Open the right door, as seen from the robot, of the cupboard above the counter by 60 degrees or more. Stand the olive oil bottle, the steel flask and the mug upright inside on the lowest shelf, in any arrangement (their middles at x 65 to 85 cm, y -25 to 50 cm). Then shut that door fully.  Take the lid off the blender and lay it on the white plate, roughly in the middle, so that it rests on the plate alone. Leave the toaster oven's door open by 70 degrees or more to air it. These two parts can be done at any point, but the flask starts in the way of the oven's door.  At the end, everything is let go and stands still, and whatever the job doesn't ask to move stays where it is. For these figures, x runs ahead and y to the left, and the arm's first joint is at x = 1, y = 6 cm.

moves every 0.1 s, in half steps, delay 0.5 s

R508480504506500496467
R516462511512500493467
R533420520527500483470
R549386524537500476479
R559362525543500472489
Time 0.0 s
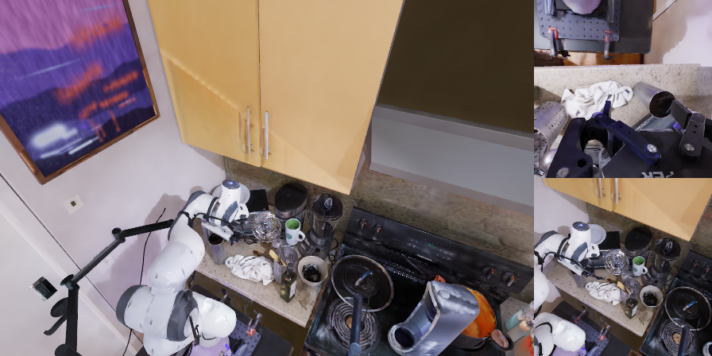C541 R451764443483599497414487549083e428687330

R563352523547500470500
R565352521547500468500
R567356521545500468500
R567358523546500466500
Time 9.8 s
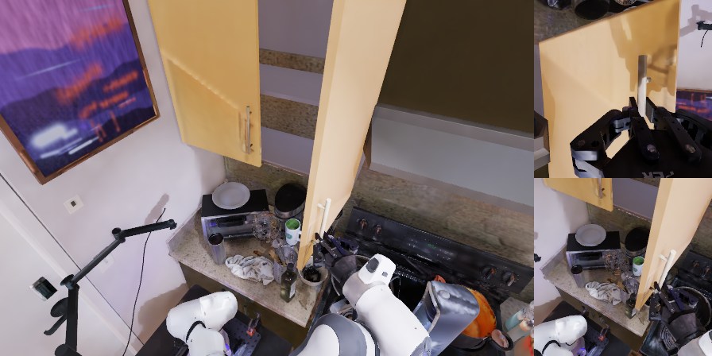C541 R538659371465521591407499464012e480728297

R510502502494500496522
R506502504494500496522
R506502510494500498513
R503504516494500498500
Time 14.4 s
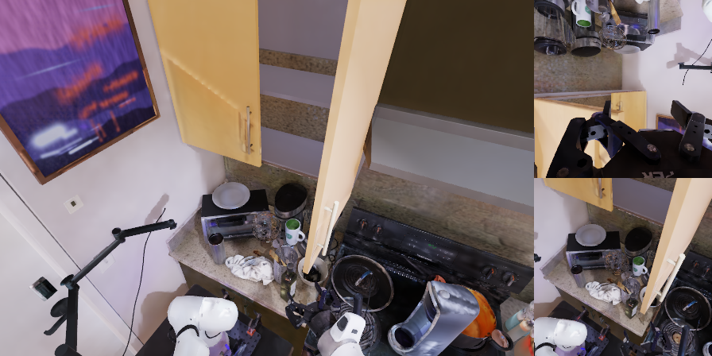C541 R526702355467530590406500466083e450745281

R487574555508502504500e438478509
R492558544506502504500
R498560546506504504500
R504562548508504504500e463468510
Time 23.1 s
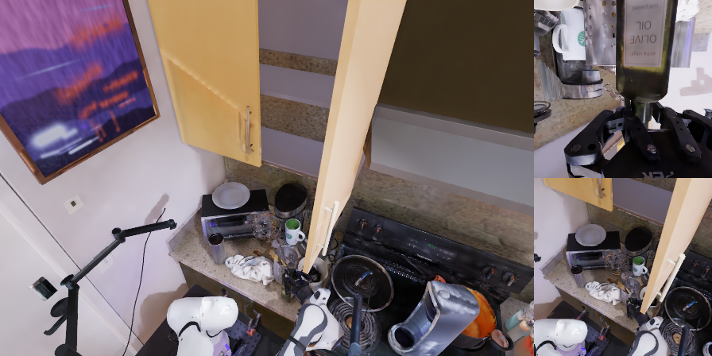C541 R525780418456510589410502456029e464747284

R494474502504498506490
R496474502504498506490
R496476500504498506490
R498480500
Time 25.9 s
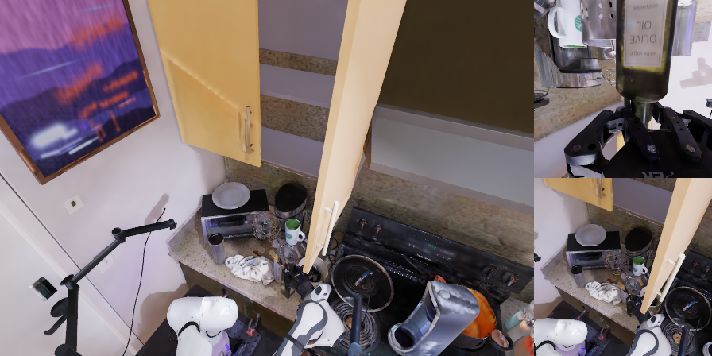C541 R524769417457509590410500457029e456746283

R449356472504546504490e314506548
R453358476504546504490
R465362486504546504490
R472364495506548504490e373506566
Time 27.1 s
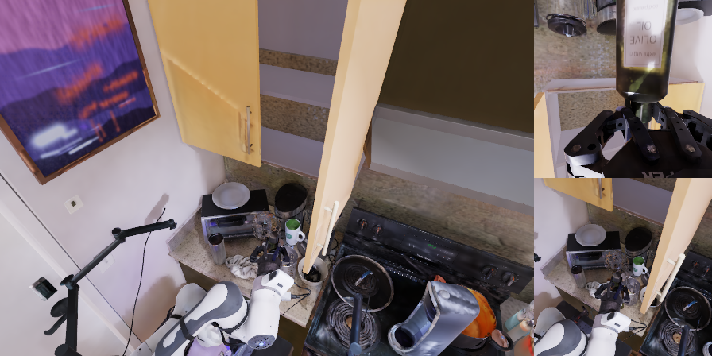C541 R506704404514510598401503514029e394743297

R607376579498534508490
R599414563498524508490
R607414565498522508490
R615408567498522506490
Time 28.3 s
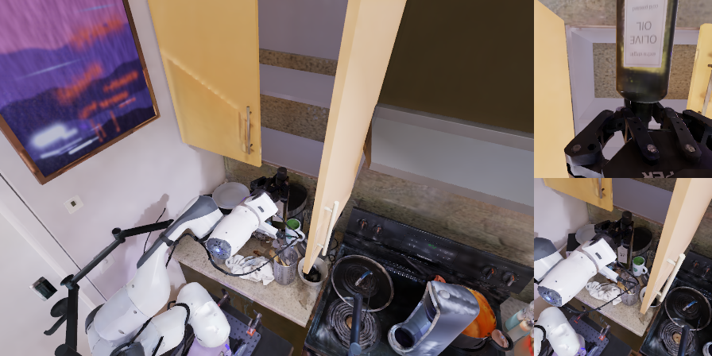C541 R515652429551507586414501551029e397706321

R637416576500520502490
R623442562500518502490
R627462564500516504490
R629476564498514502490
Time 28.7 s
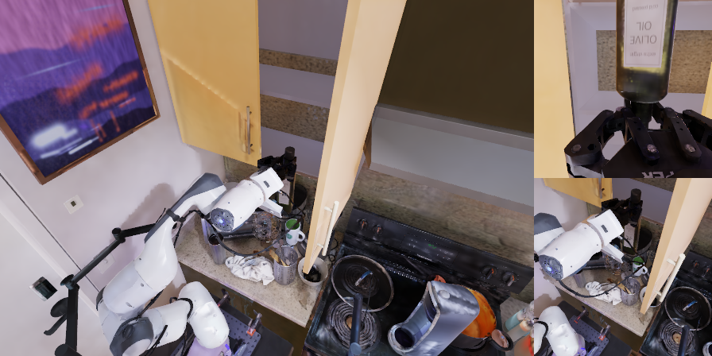C541 R522637439556508583417501556029e404695333

R626484558498514502490
R631494564500512502490
R637502568500512502490
R637508568502510500490
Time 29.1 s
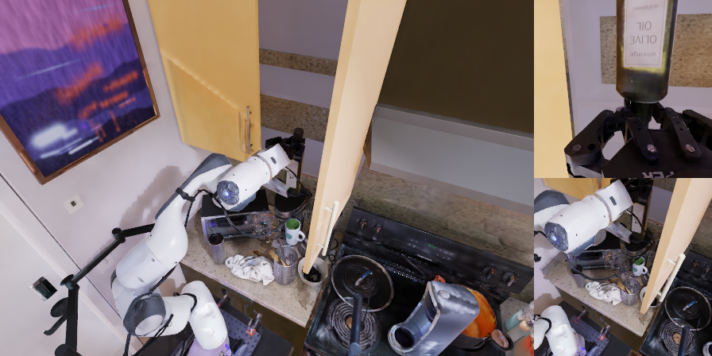C541 R528626447559508580420501559029e410688343

R641512570502510500490
R641514572502510500490
R639514568502510500490
R639514570502510498490
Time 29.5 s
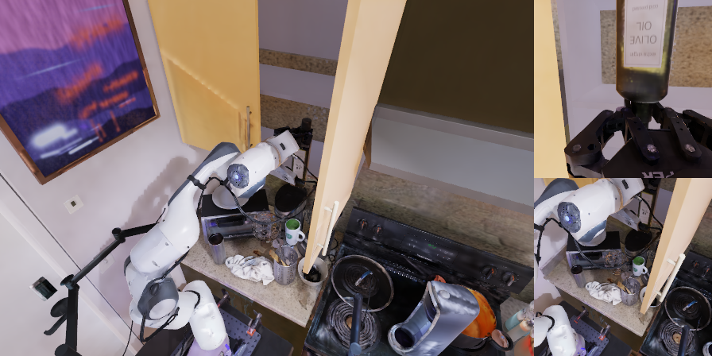C541 R535623456560509579420501560029e418684351

R641514570504510498490
R637514566504510498490
R639516568504510500490
R637518564504510500490
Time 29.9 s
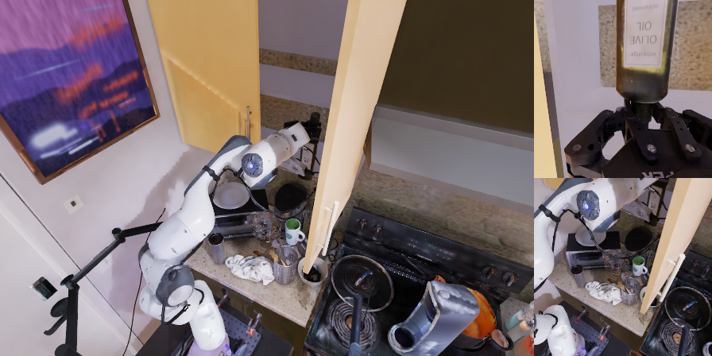C541 R545624468560510579420501561029e429681359

R630516554504508498490
R622516544504508498490
R615516535504508498490
R599516523504508498490
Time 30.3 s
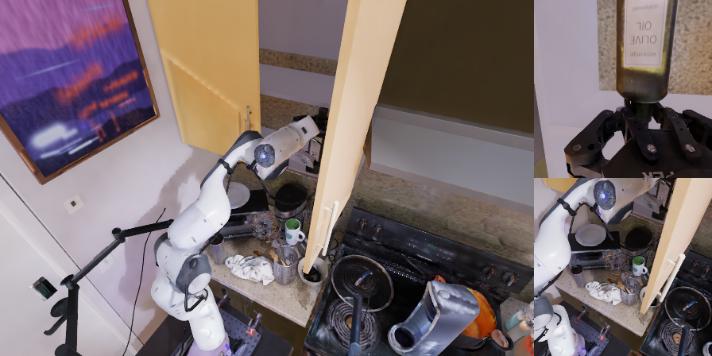C541 R553624477561510579421501561029e439681365

R593522520504506498490
R587526518504506498490
R581528514504506498490
R578536510504508498490
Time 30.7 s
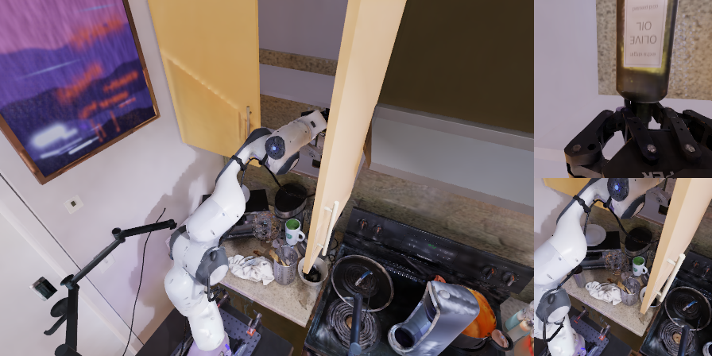C541 R562624487562511578421501562029e449681372

R574540505502508498490
R570546503502508498490
R566544501502506500490
R564548499502506500490
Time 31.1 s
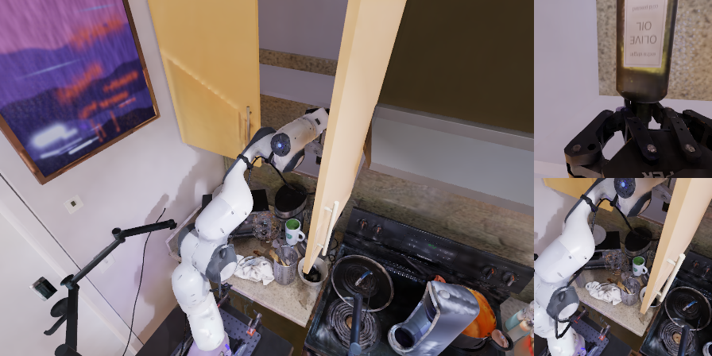C541 R565624489561510578421501562029e454682374

R564552499502506500490
R562554497502506498490
R562552497502506498490
R560548495500506498490
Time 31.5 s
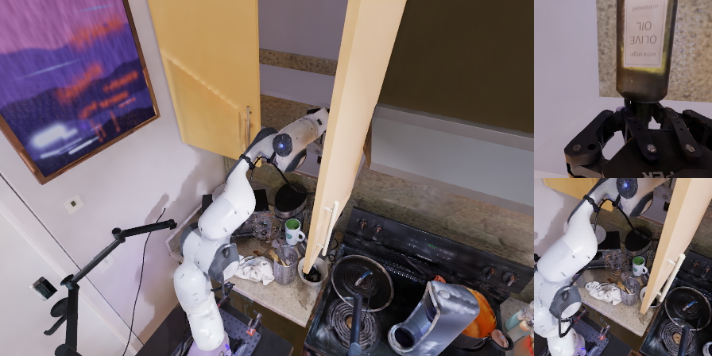C541 R566625490562510578421500562029e455683375

R558544495500506498490
R558540493500506498490
R558540493500506498490
R558540493500506498490
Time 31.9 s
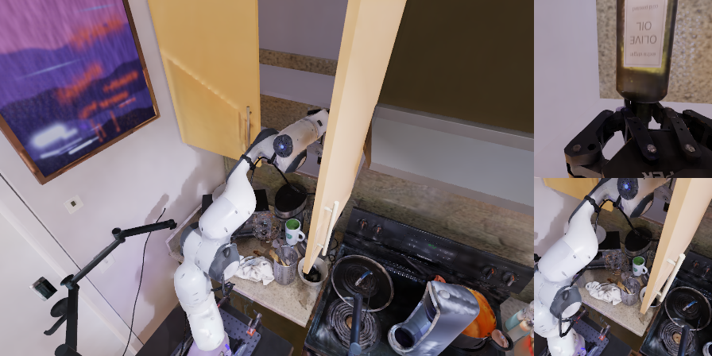C541 R567626491562509578422499562029e456683375

R554536492
R540524494
R522510497
R504502500
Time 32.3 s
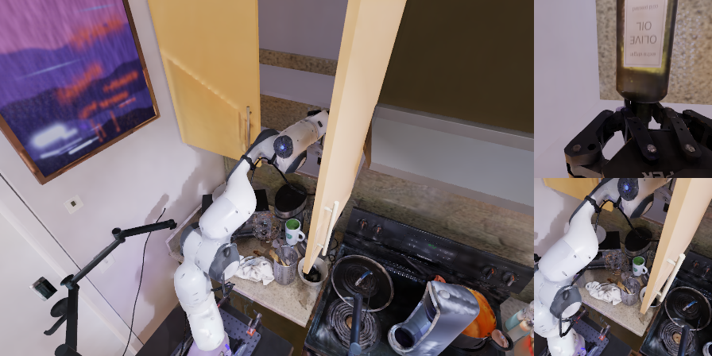C541 R567627491562510578422499562029e456683375

R496502504
R496502504
R496502504
R496502504
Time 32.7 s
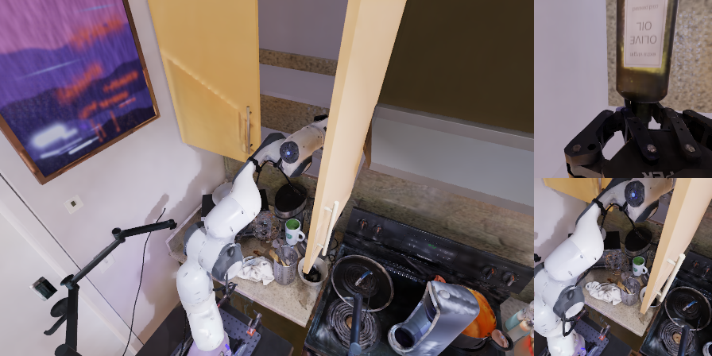C541 R574631490564508576424500564029e458683376

R496502504
R496502504
R496502502
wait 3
R498502502500500500531
R500502500500500500531
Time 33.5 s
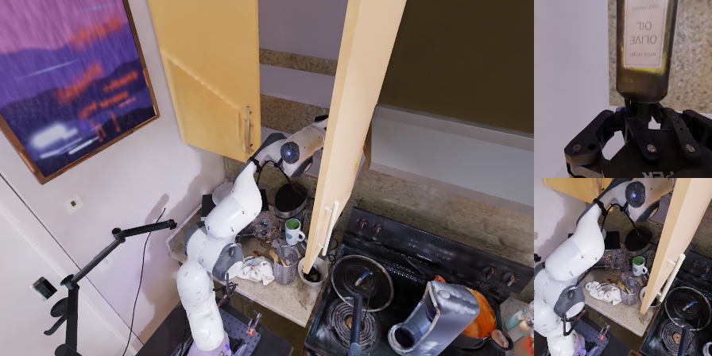C541 R574631490564508576423500564029e458684376

R500502500500500500531
R502508500500500502523
R506512500498500502515
R506514500498502502506
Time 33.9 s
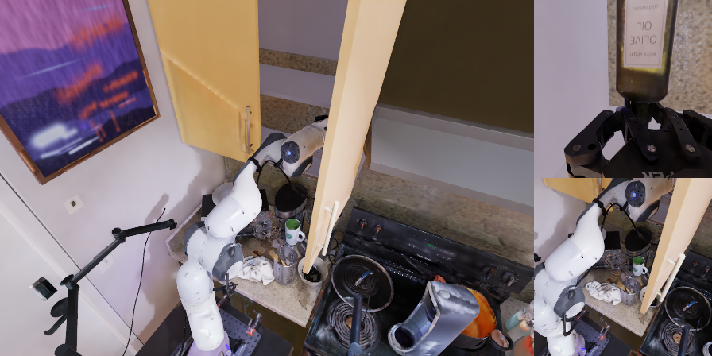C541 R574631490564509576423500564029e458684376

R506512500
R504512500
R504510500
R502506500
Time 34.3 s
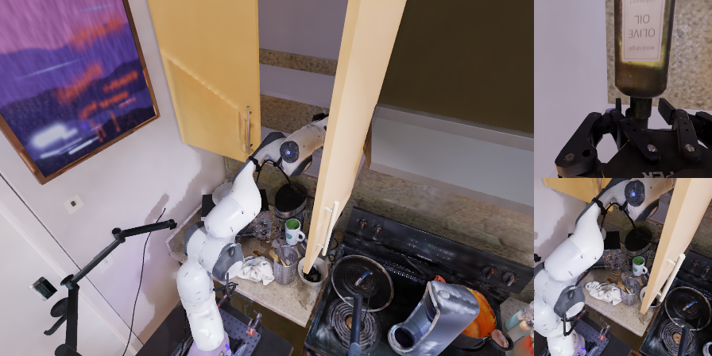C541 R573630490564508577423500564060e458684376

hold
hold
hold
R485498481
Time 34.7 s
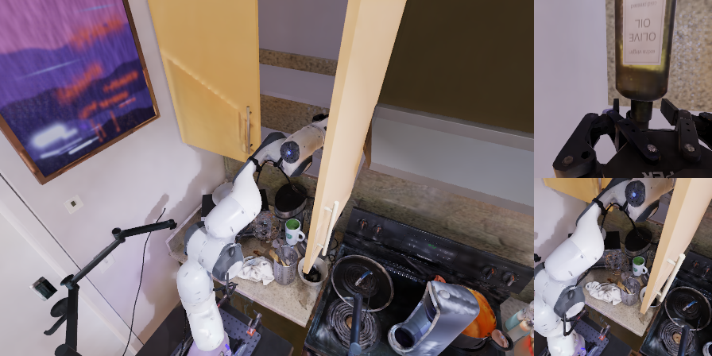C541 R574631490564509577423500564060e458684376

R470498463
R448506444500502502500
R429514429498504502500
R419524424496506502500
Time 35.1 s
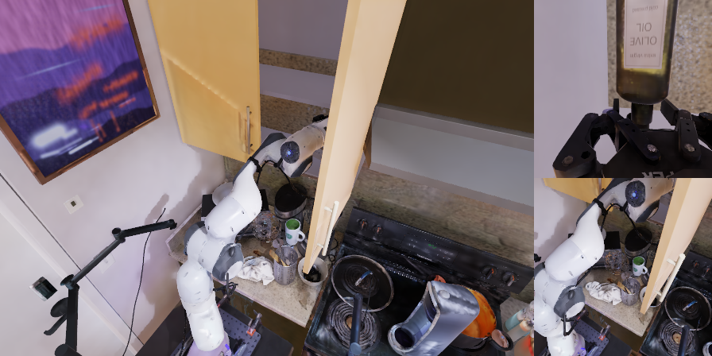C541 R574632490564509576423500564060e458683376

R417546430492510506500
R419564438490514508500
R422578446489518512500
R426588457487522513523
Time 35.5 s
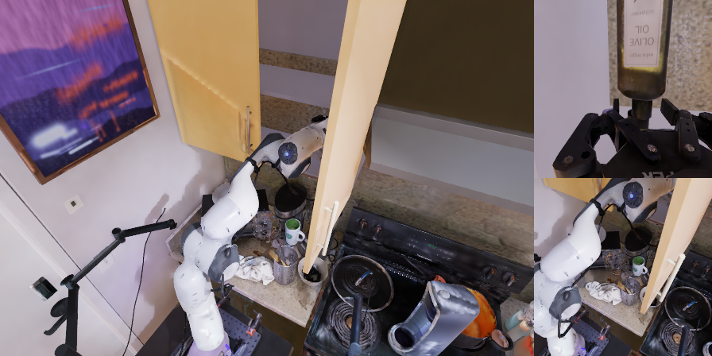C541 R572631487564509576424499565060e454683374

R428594465487526515523
R429598467485526515520
R445578471487522511511
R445576469487522511500
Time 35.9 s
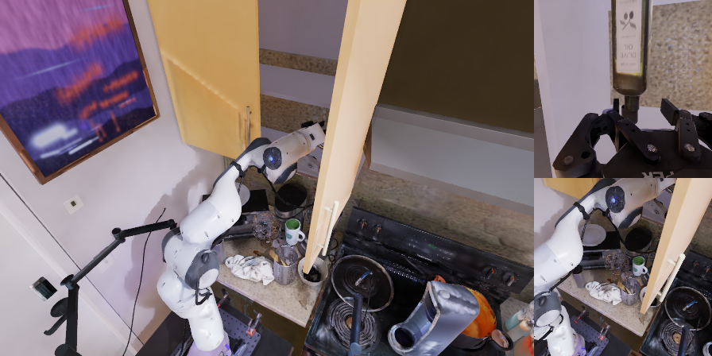C541 R562635479567513573426499568060e441681367

R445574469489522512500
R441580471487524513500
R449564476490520510500
R447564474490520508500
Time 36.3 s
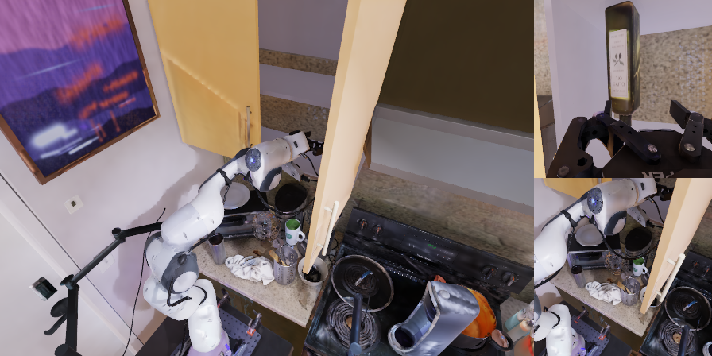C541 R552647476572522565434497575082e427682365

R445566471490520508500
R439574471490520510500
R449558476490518508500
R447558476490516506500
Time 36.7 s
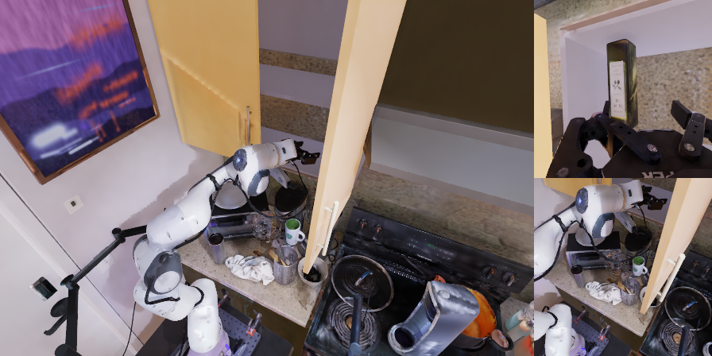C541 R545657473576530558441496580083e416685366

R445560473492516506500
R439570473490516508500
R449556480492514506500
R445556479492512504500e442540495
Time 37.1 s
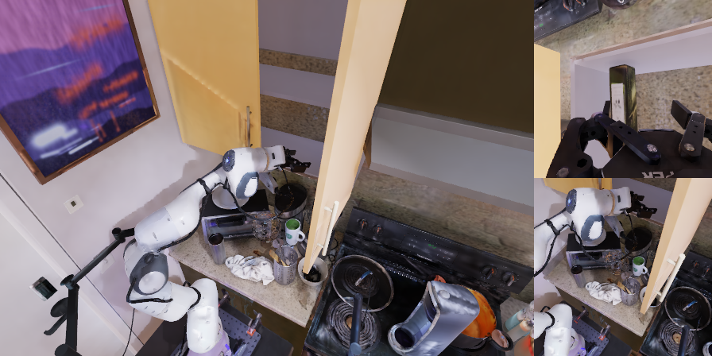C541 R537667470578538550447496585083e406689367

R441558479494510504500e442542489
R433566477492510506500
R443554483494508504500
R439554481494506504500
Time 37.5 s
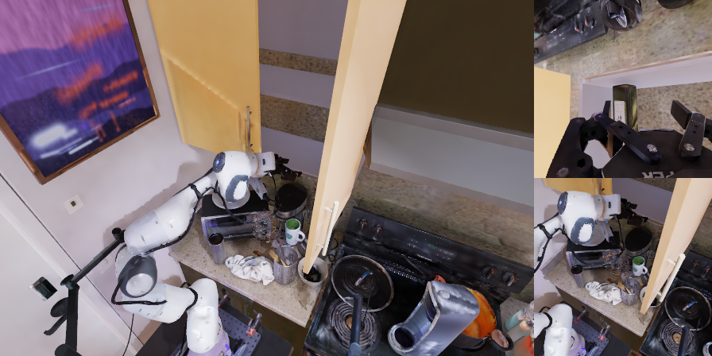C541 R530676467579544544453497588083e397693366

R435558479494506504500
R429566479494504504500
R439552485496502502500
R435554483496502502500
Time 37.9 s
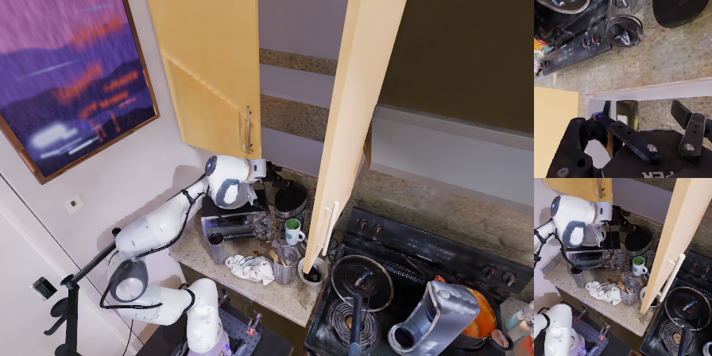C541 R522685463579548538457498590083e390698364

R433556481496502504500
R425564479496500504500
R437550485
R433552483498498502500
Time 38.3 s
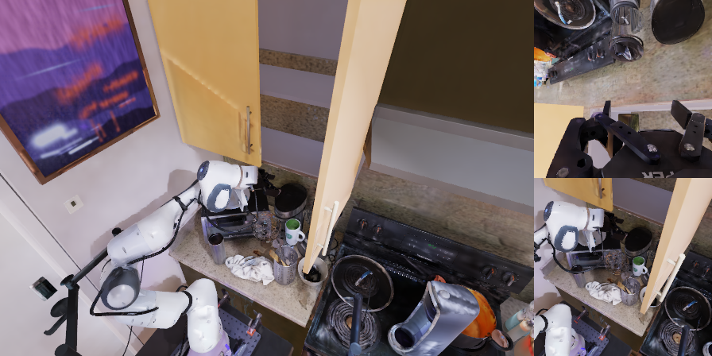C541 R513694460578552535460499592083e383704360

R429556483498498504500
R423564480
R435552487500498504500
R433554485500498504500
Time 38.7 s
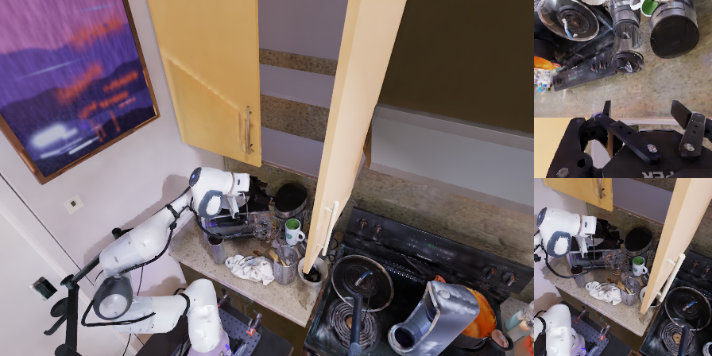C541 R506701456577554533461500592083e379710355

R429556483
R423562482498496504500
R433550487e480560455
R431552485500496502500
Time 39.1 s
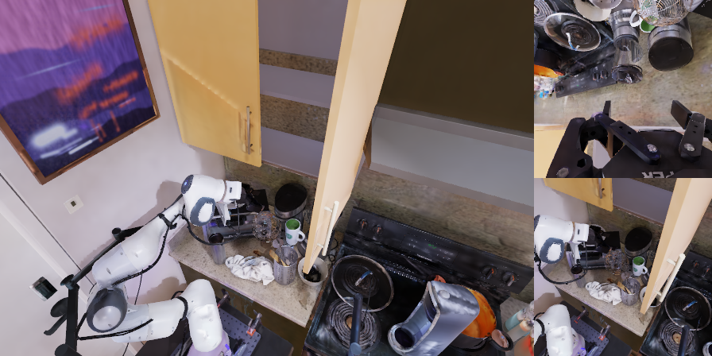C541 R497710452576557532461501592083e374717348

R429556483500498504500
R425562481498498504500
R435550487
R435550485500496502500e498558446
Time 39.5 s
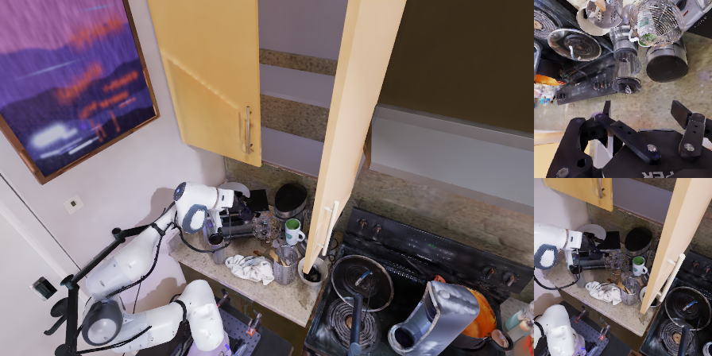C541 R489718449574559531461501592083e372723342

R431554483500496502500e507558438
R423562480500496504500
R435552485
R433550483498496502500
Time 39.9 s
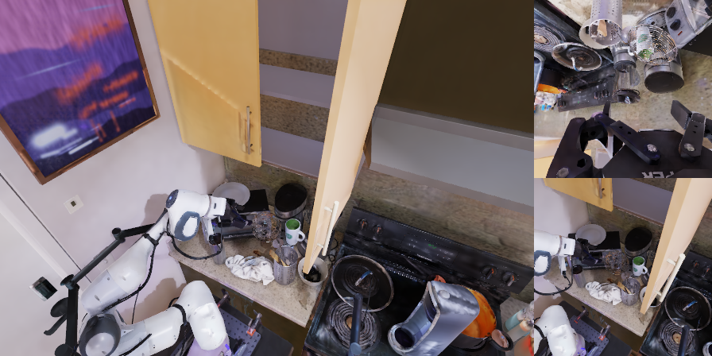C541 R480727445572562530461501592083e371731332

R433554481e527542433
R427560481498496504500e537538428
R437550485
R437548481498496502500
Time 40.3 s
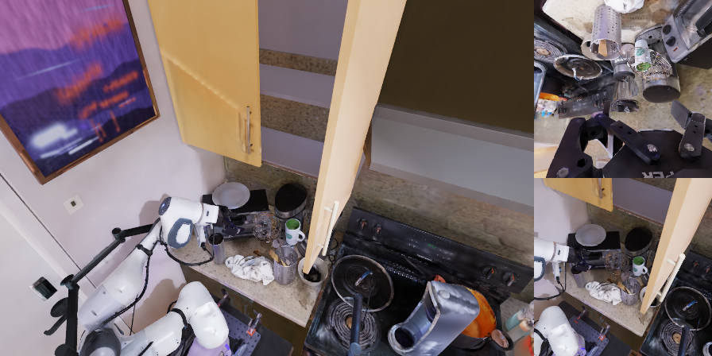C541 R472734442571564530461500592083e372737325

R435550479e549522434
R429556477496498500500e555520432
R441546481
R437548483498496500500
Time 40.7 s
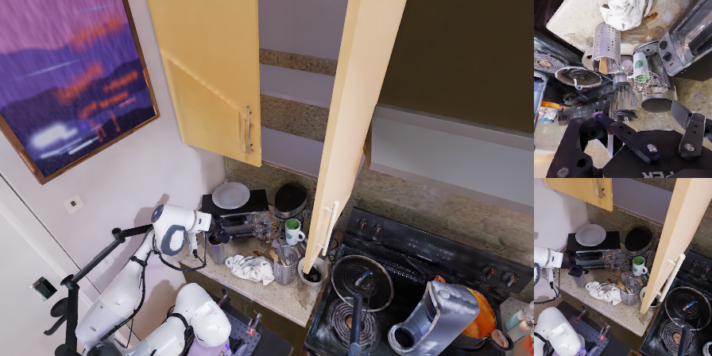C541 R462743438568567530460499592083e377742314

R437552483e558504447
R431558481498496500500e562500449
R443546485
R440552491498494498500
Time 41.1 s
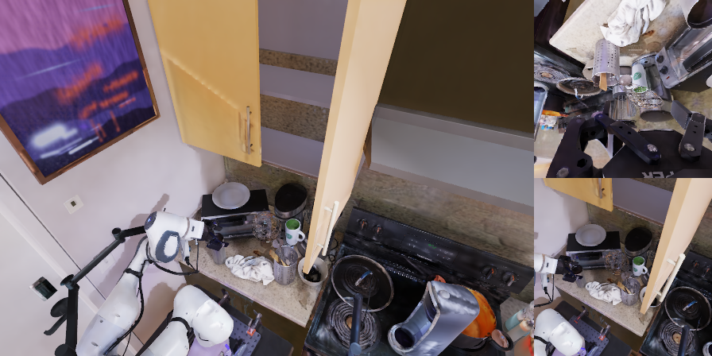C541 R455750435566569529460499592083e383744306

R438560497498494498500e551480470
R436566501498496498500e545472478
R428576509498494496500
R423584517498492496500
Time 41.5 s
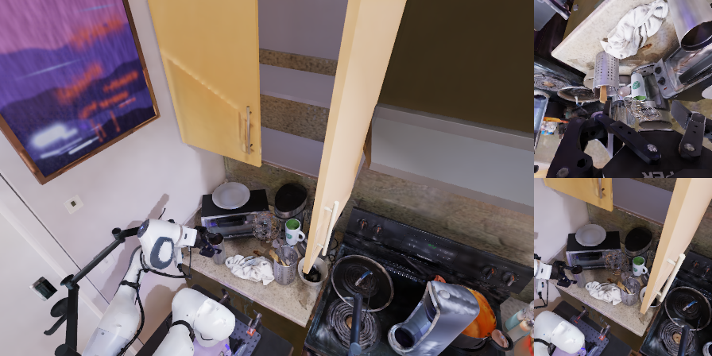C541 R447758432565570529460499592083e392745298

R429580521498490496500
R432582533502488492500e502466508
R436584543504488490500e489468516
R438580543504488492500
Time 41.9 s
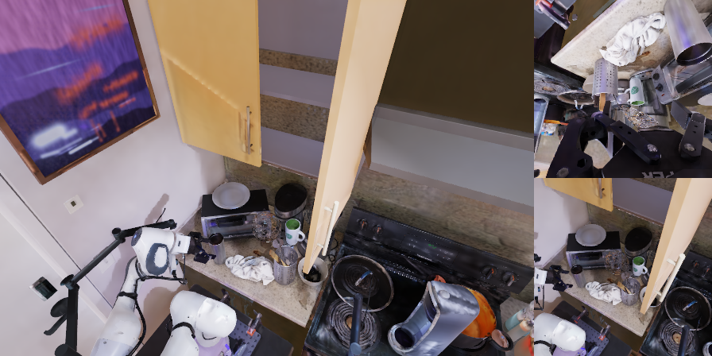C541 R440765430567568531460498592083e399745293

R442584549504488490500
R443584557505486486500
R449580560505488486500
R453580570505488482500
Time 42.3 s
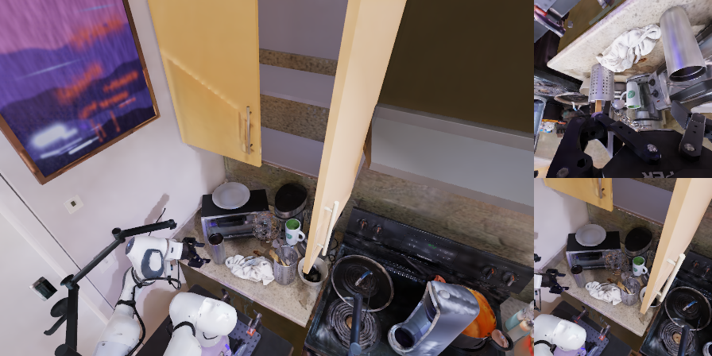C541 R433774432570564533458499591083e402743292

R455578574505490482500
R455576574505490482500
R459568562503490488500
R462560554502492490500
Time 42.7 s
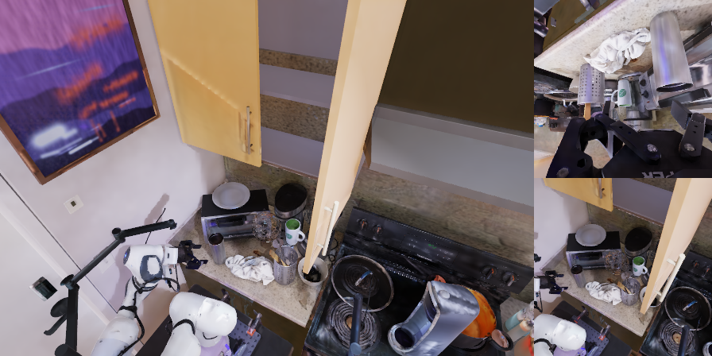C541 R428784438573556539454498589083e399742294

R466550547502492492500e452536538
R468544543502492492500
R470538539502492494500
R472532535502492494500
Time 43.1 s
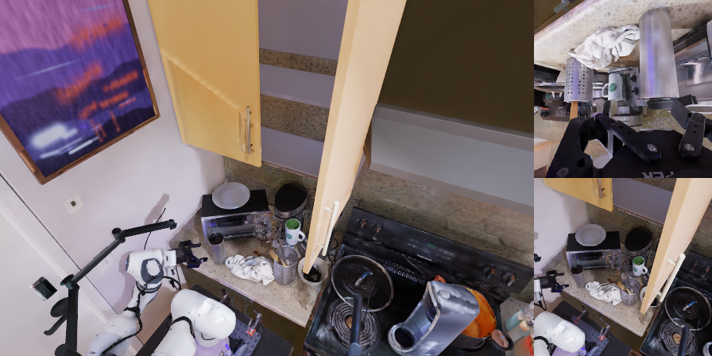C541 R425792447578544545451499587083e390744300

R474530533502492494500
R474530533502492494500
R474530533500492494500
R477530531500494496500e475524525
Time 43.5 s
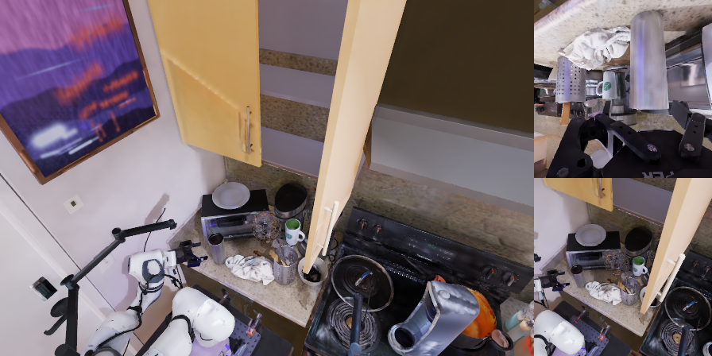C541 R424797452579539547449499586083e383747305

R477528527500494498500e479518521
R477524523
R477522519498494498500
R477520515498494498500
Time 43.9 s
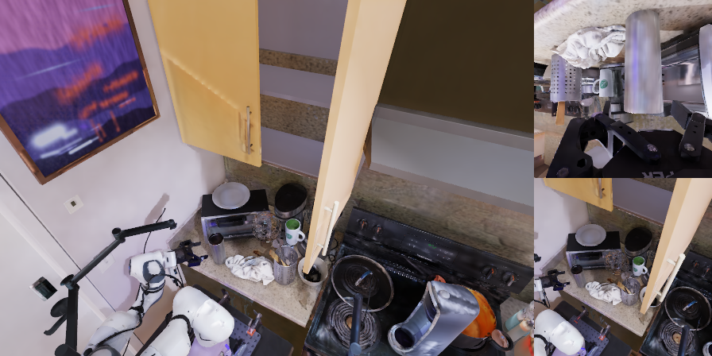C541 R423799455580535549448499585083e381750307

R477520515498494498500
R477518515498494498500
R481516513
R490510510
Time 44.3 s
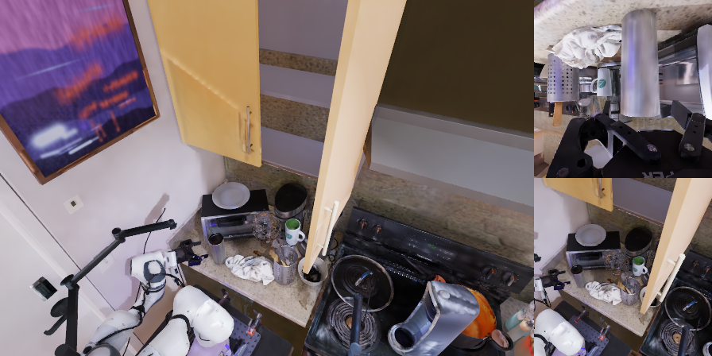C541 R423800456580534550447499585083e379751308

R496506506
hold
hold
hold
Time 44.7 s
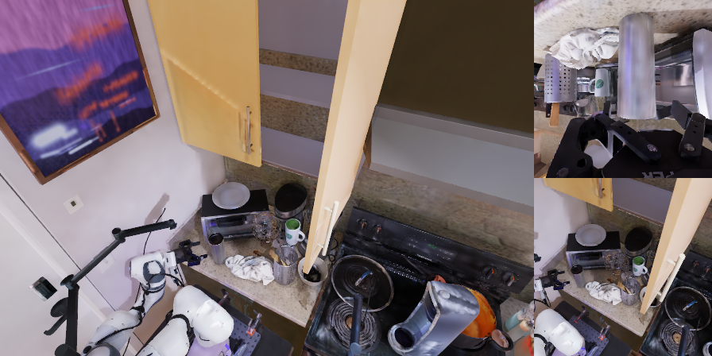C541 R421801457579534551446500584083e379752309

hold
hold
R508506504
R518512509
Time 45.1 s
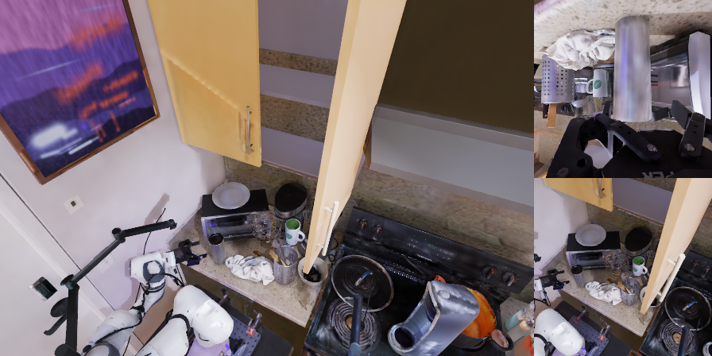C541 R420802459579533551446500584083e378753310

R541524522
R560534535
R574542541
R578546546
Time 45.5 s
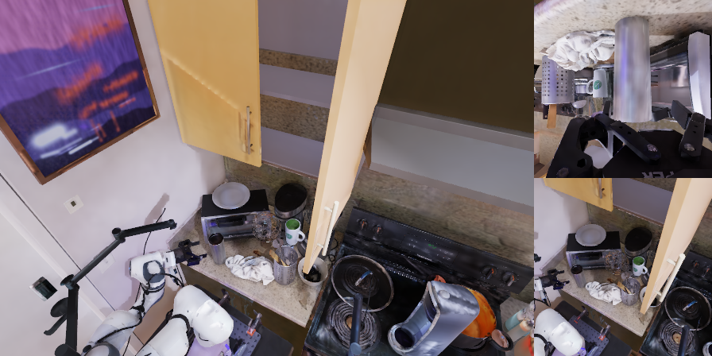C541 R420802459579534551446499584083e378753310

R570540541e454500578
R560534535e463500570
R543524524
R529518515
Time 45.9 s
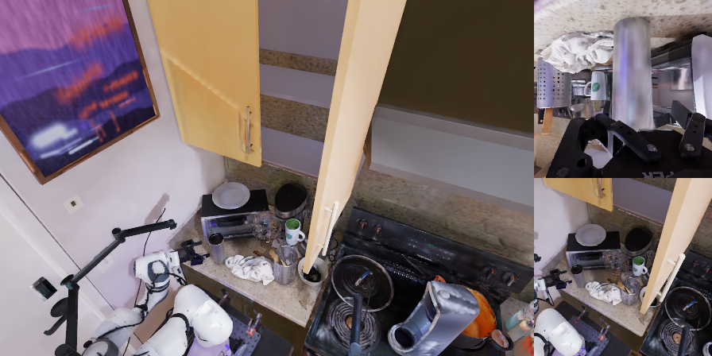C541 R425806462578534552445500583083e375754314

R514510507
R502506502
R498504498
R496504498
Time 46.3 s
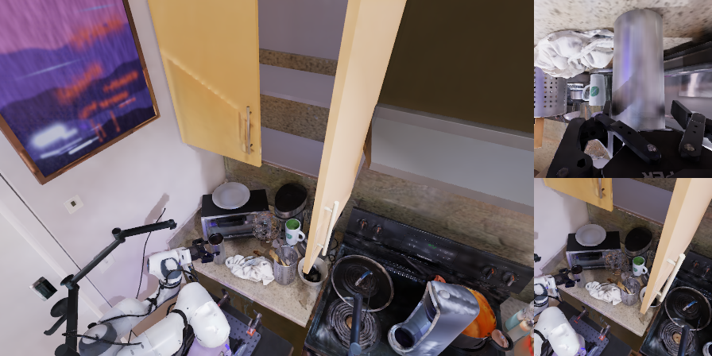C541 R436812468579533551445501584083e368756324

R496504496500500502460
R496504496500500502460
R498504496500500502460
R498504496500500502460
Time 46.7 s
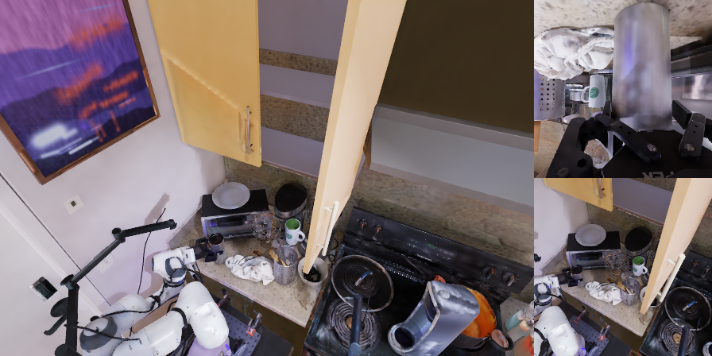C541 R439813470579533551446501584083e366756329

R498504496500500502460
R498504496500500502460
R498504496
R498504496
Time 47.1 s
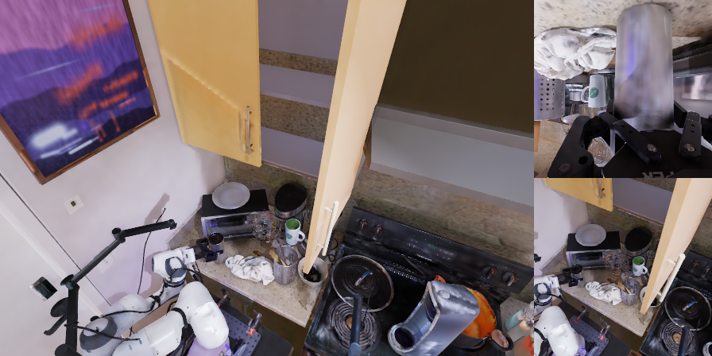C541 R439813470579533551445501584076e366756329

R498504496
R498504496
R498490496
R498476496
R498446498
R500416498
R504400498
R508400496
R510428494494502496490
